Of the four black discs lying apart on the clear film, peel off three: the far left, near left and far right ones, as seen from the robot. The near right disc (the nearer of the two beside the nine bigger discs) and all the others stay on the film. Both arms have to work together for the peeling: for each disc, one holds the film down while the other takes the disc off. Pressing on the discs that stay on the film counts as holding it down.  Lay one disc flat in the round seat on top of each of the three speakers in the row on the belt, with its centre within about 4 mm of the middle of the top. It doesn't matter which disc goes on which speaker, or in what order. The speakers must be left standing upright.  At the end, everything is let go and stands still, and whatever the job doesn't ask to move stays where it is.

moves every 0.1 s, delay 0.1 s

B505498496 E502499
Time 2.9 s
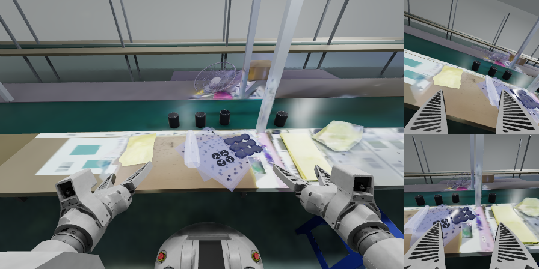C538 R571602338499536593600503499119e551561175 L443604334499537593594469513119e459561172 E500539

B509497489
B513495484
B517493482
B519492481
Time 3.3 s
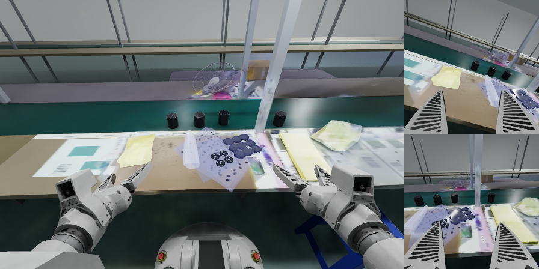C538 R572600335503536593600503496119e547559173 L444602336503537593594469510119e455559174 E500539

B520492481
B520491480
B520491480
B520491480
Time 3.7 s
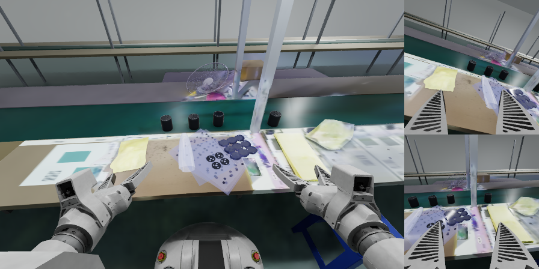C538 R577603333502536593600503497119e553562171 L448605333502537593594469511119e461562170 E500539

B520491480
B520492480
B520492480
B520492481
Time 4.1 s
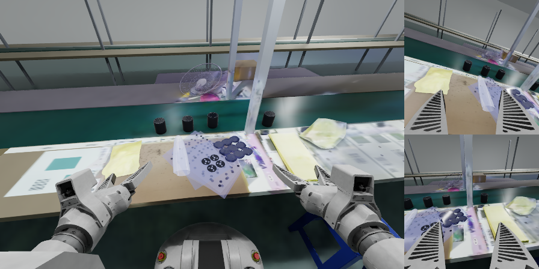C539 R572604341502536593600503497119e548563178 L443606341502537593594469511119e456564178 E500539

B520491481
B520491481
B521491480
B521491480
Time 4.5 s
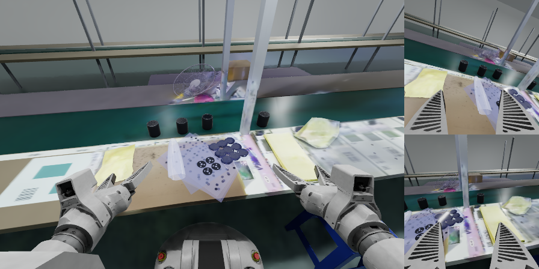C538 R574598338503536593600503496119e548557176 L445601339503537593594469510119e456558177 E500539

B521492480
B521492480
B520492480
B520491480
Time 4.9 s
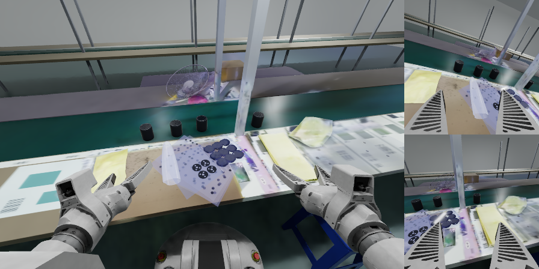C538 R571598335501536593600503498119e549557172 L443600333501537593594469512119e457557171 E500539

B520491480
B520491480
B520492481
B521492481
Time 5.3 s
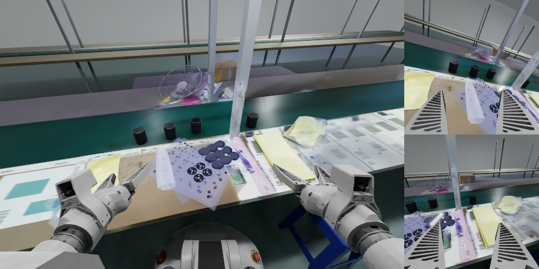C539 R573601335504536593600503495119e546560173 L445604338504537593595469509119e454561175 E500539

B521492481
B521492480
B521491480
B520491480
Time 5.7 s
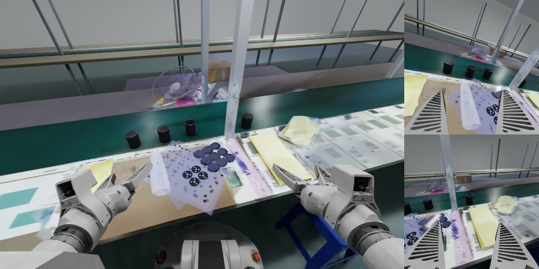C539 R572604337502536593600503497119e548563174 L443606336502537593594469511119e456563174 E500539

B520491480
B520492480
B520492480
B520492481
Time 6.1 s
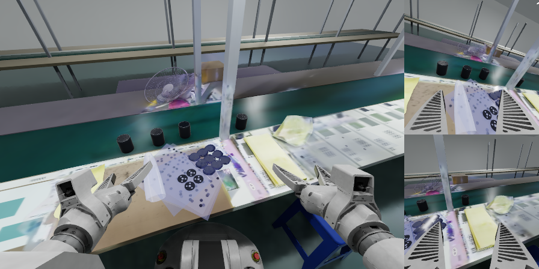C538 R571601338503536593600503496119e546560175 L443603338502537593594469510119e454560176 E500539

B521492481
B521492480
B521492480
B521492480
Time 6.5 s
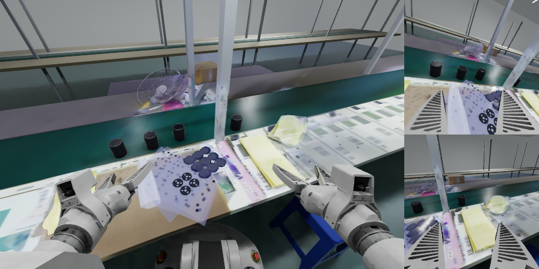C538 R572603337502536593600503497119e548562175 L444605337502537593594469511119e456562174 E500539

B521492480
B520492480
B520492480
B520492481
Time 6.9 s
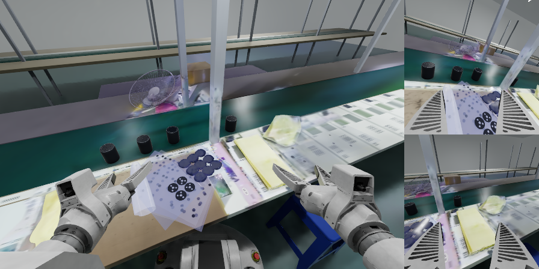C538 R573601336501536593600503497119e550560174 L445603336501537593594469511119e458561173 E500539

B521492481
B521492481
B521492480
B521492480
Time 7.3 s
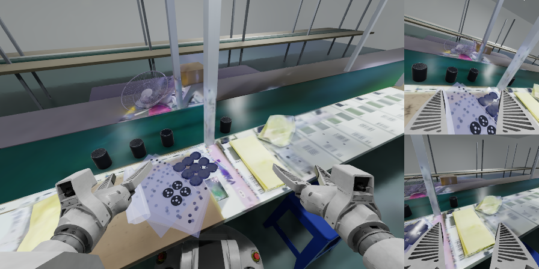C539 R572602336502536593600503497119e548561173 L444604336502537593594469511119e456562173 E500539

B521492480
B520492480
B520492480
B520492480
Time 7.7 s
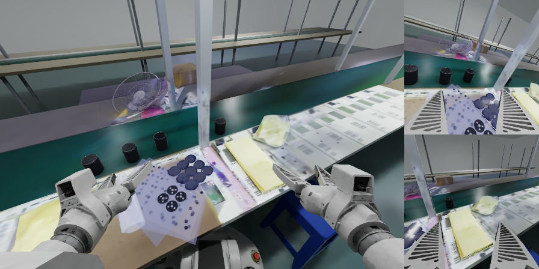C539 R570598336503536593600503496119e545557174 L441600337502537593594469510119e453557174 E500539

B521492480
B521493480
B521493480
B521493481
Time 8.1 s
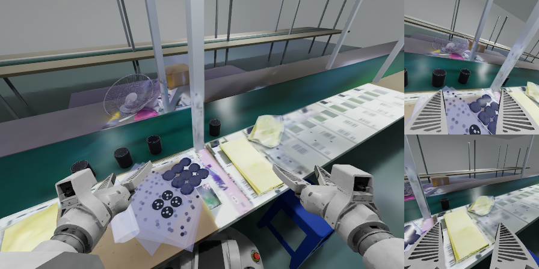C538 R572599337503536593600503496119e547558175 L443602338502537593594469510119e455559175 E500539

B521492481
B521492481
B521492480
B521492480
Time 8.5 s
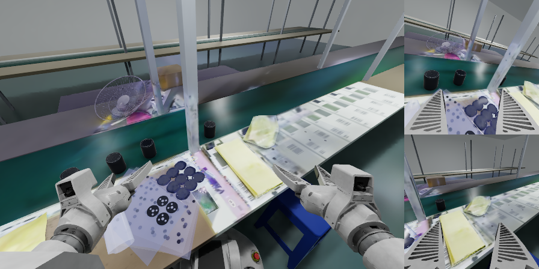C538 R571601343501536593600503497119e548560180 L442604342501537593594469511119e456561179 E500539

B516494486
B512496492
B507498496
hold
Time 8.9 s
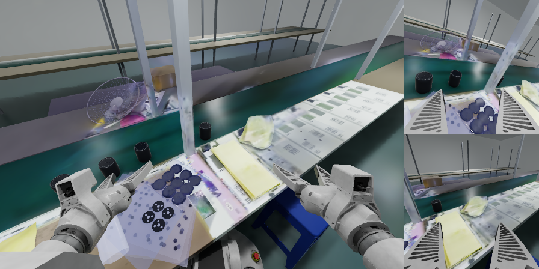C538 R574597336501536593600503497119e551556173 L446600335501537593594469511119e459557172 E500539

hold
hold
hold
R498500500500500500495 L500506507499506500495
R496500501500500500495 L500511514498513499495
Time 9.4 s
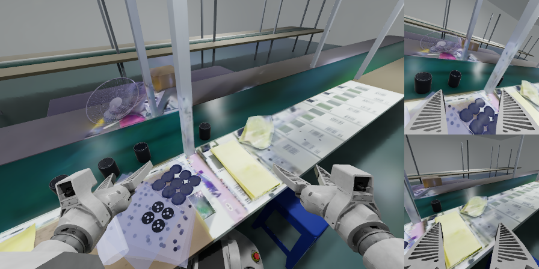C538 R574597336501536593600503497117e551556173 L445601335504538593595469509117e453562176 E500539

R490501502500500500492 L504520531496526499492e425561551
R486501502500499500492 L505527544494536499492e386560581
R480502503499498499492e511503499 L503524550492541502492
R475503505499497499492e513506500 L499520549490542503492
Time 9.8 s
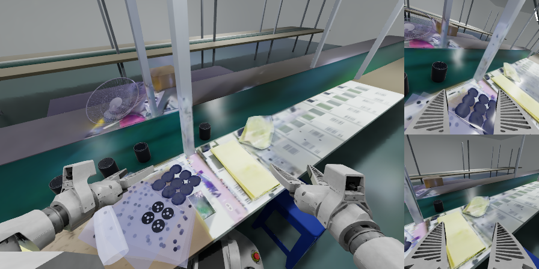C538 R569598336501536593600503498104e553557173 L447613347543545578589465471105e423574200 E500539

R467506506498493498492 L495515541487538506492e390457621
R464508506498491498492 L490512535485536509492e412433624
R461511506497488497492 L486504527484531513492e439421617
R458514506496485497492 L480494525485525515492e464416607
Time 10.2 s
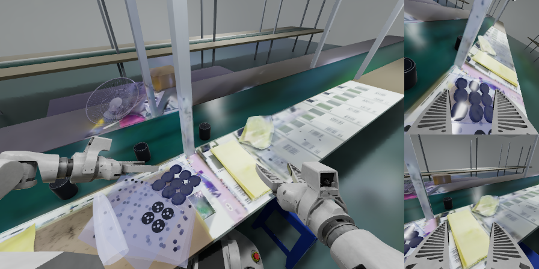C538 R556600338492538592600502508092e558561175 L451621356569559542570460441093e392564237 E500539

R457515507496482496492 L479482521489518516492
R458515508496481496492 L483474518491515516492
R461516508496480495492 L488471512491512516492
R461517508495478495492 L494469507491510516492e509451553
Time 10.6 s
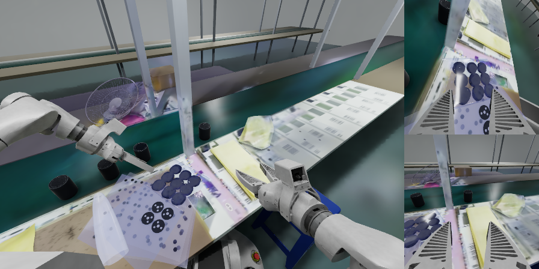C538 R539607340472544585595498532079e568573184 L448622356562578507560458432080e386539271 E500539

R461518508495477495492 L497466503493509517492e509444544
R463517509496478495492 L496466499495508518492
R464518509496478494492 L497466495497507519492
R463519508495477494492 L500467492498506518492e516438527
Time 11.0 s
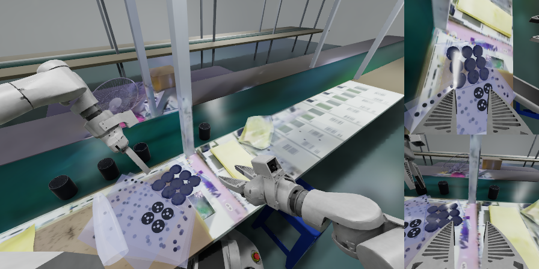C538 R522615342450552569579497561065e582587206 L447618350542590486560461430067e390521288 E500539

R464519509496478495492 L503474488499506516493
R466519511496479495492 L501475487501507517500e530417520
R466520511496480495492 L499478486503508518500e533424515
R469520513497482495492 L498483484504509518500e534434511
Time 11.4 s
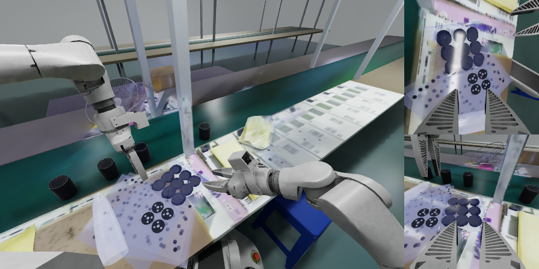C538 R505624343434560545556498583052e592593232 L448614339521595477561468427059e398500297 E500539

R470519514498485496492 L499492484506510515500e525457505
R470517514499487497492 L502502483507511511500
R473515514499490498492 L502518477506511507500
R477514514500493498492 L499528473506512506500
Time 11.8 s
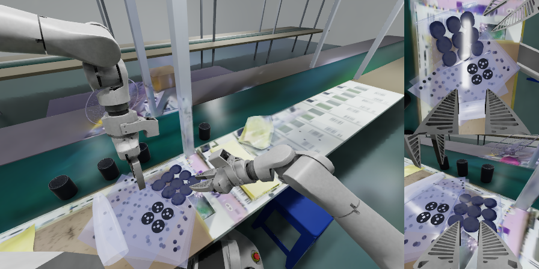C538 R491635345429566526535501593037e593593254 L448615331499599484554487417059e405486300 E500539

R479512512500495499492 L501540473507514502500e496506499
R481511509500497500492 L503547475507516499500e493511498
R486509508501498500492 L505542487509516496500
R488507506501499500492 L504542487507515495500
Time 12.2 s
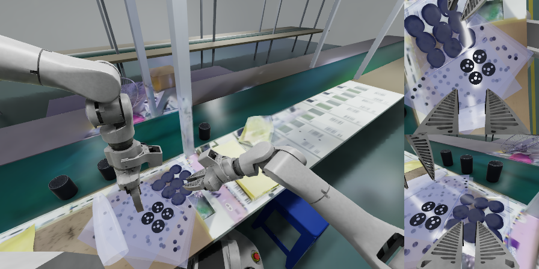C538 R484640348429567522531501595025e589593261 L447630323495600494537496407059e403490299 E500539

R492505505501500500492 L504532488503510496500e492515497
R495503503500500500492 L504521490501506497500e497507500
R498501502500500500493 L502509498502504498500
R499500502501500500495 L502502499
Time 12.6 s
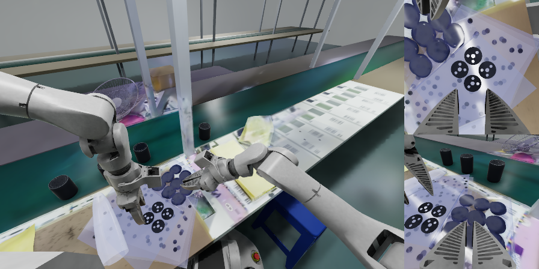C538 R482642349428566522530501595012e587593262 L448642320499600500525500403059e400496298 E500539

R499500500501500500495 L502499501
R500500500500500499495
hold
hold
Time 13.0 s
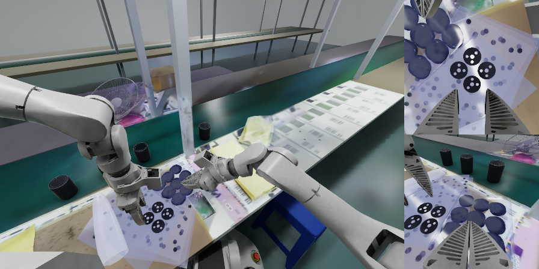C538 R481641350429566522530501595000e587593262 L448643319500600501524500403059e399496298 E500539

hold
hold
hold
hold
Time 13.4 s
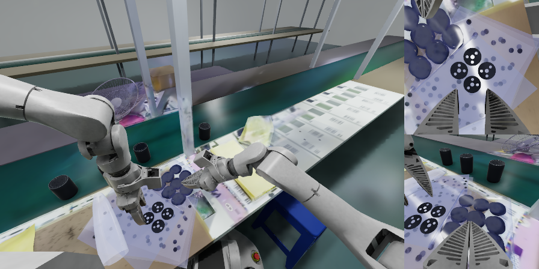C538 R481642349429567522530501595000e587593262 L448642320500600501524501403059e399496298 E500539

hold
R500507500 L501505500
R500514500 L503510500
R499514500 L503515500
R499512500 L502516498499501501500
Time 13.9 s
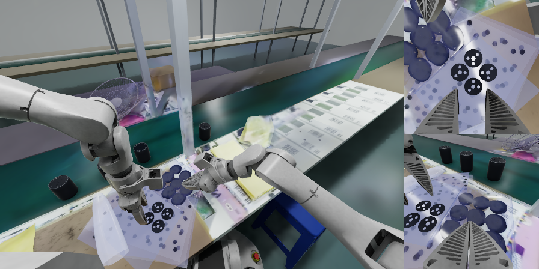C538 R481645350429567522530501595000e587594262 L449644321500600501524501403059e400497299 E500539

R500508500 L501515497
R500507500 L500513498
R500504500 L500510498
R500502500 L499507499
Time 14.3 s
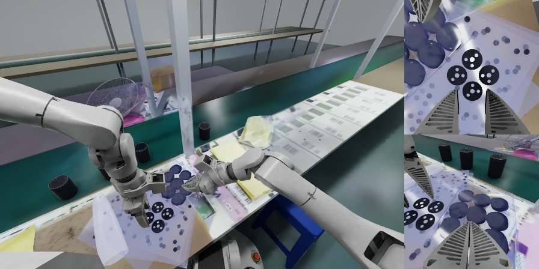C538 R481647350429567522530501595000e586594261 L450650320500600501522501403059e402500303 E500539

R500502499 L499504499
R500502499 L499502500
R500502500 L498501500500499500495
L498501500500499500495
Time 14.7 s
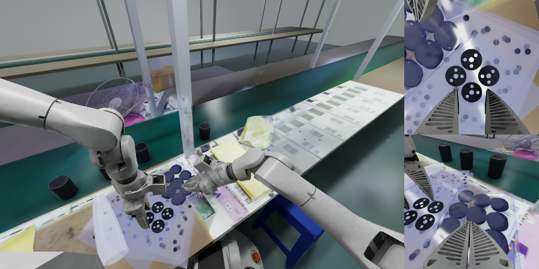C538 R481647350429567522530501595000e586594261 L450650320500600500523500403058e403501303 E500539

L499501500500500500492
R501502499 L499501500500500500492
R501502499 L499501500500500500492
R501502499 L499500500500500500492
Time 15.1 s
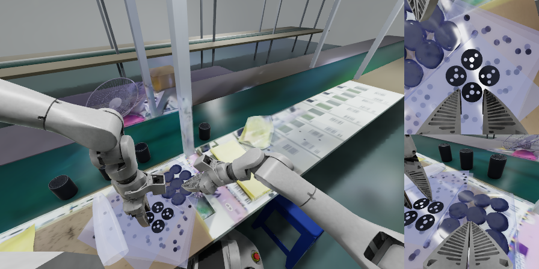C538 R481647350429567522530501595000e586594261 L450651320500600500523500403046e403501303 E500539

R501502499 L499500500500500500492
R501502499 L499500500500500500492
R501502499 L500500500500500500495
R501502499 L500500500500500500495
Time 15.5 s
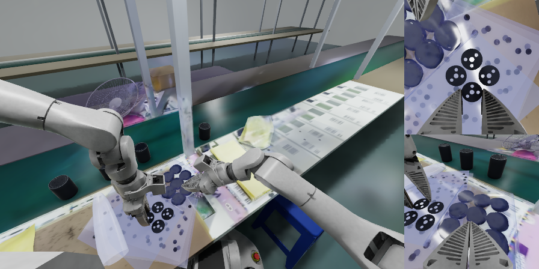C538 R481647350429567522530501595000e586594261 L450651320500600500523500403042e402501303 E500539

R501502499 L499500500500500500506
R501502499
R501502499 Le503497502
R501502499 Le503497502
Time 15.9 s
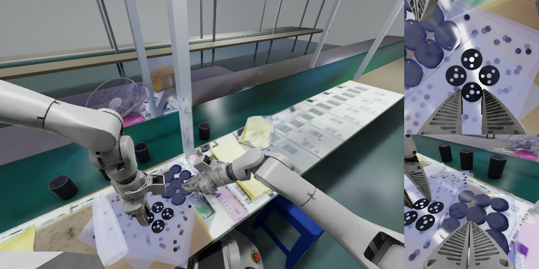C538 R481647350429567522530501595000e586594261 L450651320500600500523500403042e402501303 E500539

R501502500
R501502500
R501502499
R500502500 L500497500
R500503500 L500495500
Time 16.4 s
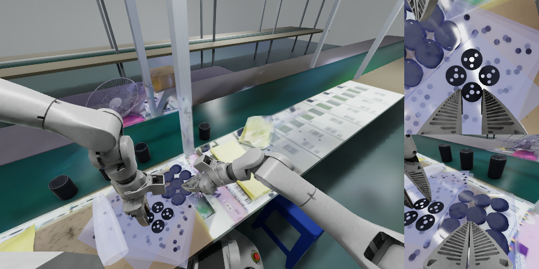C538 R481647350429567522530500595000e586594261 L450651320500600500523500403042e403500303 E500539

R500503500 L499487503
R501503499 L498480506
R501503499 L493471523500499500500
R501502499 L488465538
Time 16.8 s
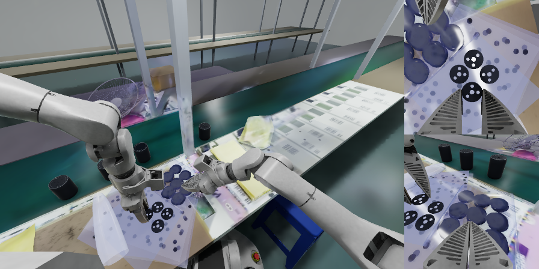C538 R481647350429566522530500595000e586594261 L449645322500600500523500403042e402496301 E500539

R501501499 L483466553501498500500
R501500499 L483470557501497500500
L483475560501497500500
L483478560501497500500
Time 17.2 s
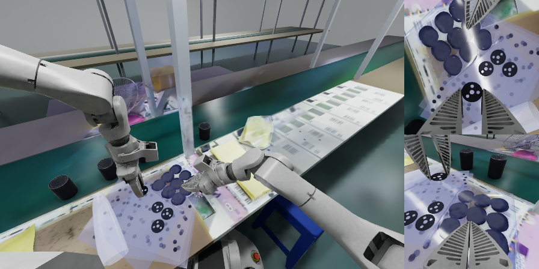C538 R481647350429566522530500595000e586594261 L442633341500600499527499404042e405488300 E500539

L483481561501497500500e513500512
L483484561501497500500e514506515
L481493554500496500500
L482495556500497500500
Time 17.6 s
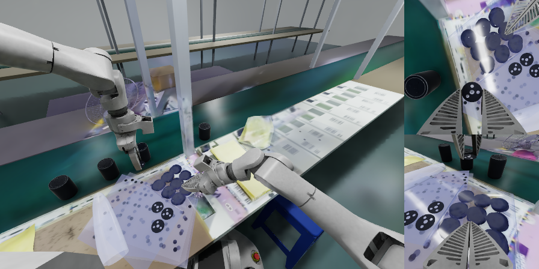C538 R481647350429567522530501595000e586594261 L434625366500600501532501405042e411488306 E500539

L483497556
L484500554500499500500
L488504544
L491507535
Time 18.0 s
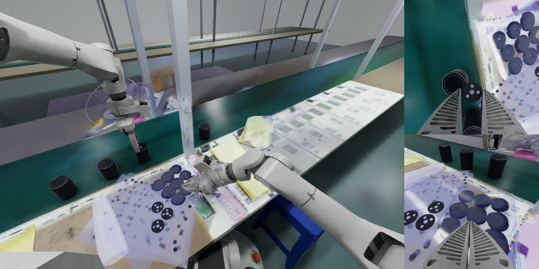C538 R481647350429567522530501595000e586594261 L427623388500600501536501407042e422494315 E500539

L495507522
L498507513
L500504505
L501502501
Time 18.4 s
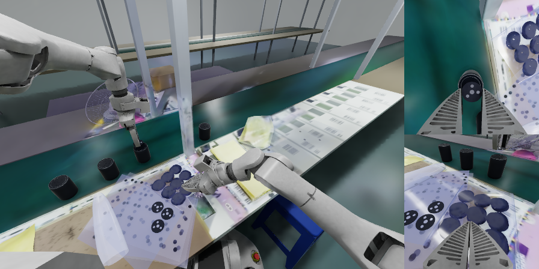C538 R481647350429567522530501595000e586594261 L424625397500600501537501407042e431502320 E500539

L502501499
L502500499
L502500499
L502500499
L502500499
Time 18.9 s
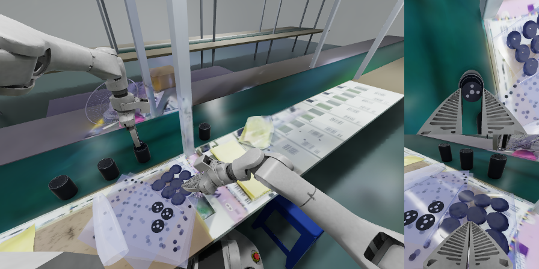C538 R481647350429567522530501595000e586594261 L424625397500600501536501407042e431503320 E500539

hold
hold
hold
L500505501
L501510503
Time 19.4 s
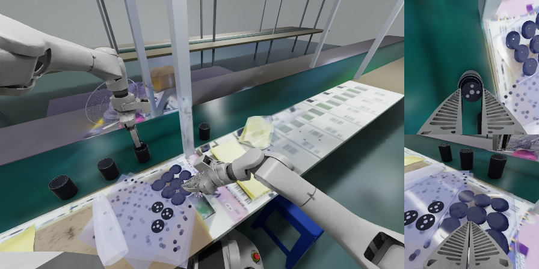C538 R481647350429567522530501595000e586594261 L424626397500600501536501407042e432503320 E500539

L501514502
L501515501
L500512501
L499508501
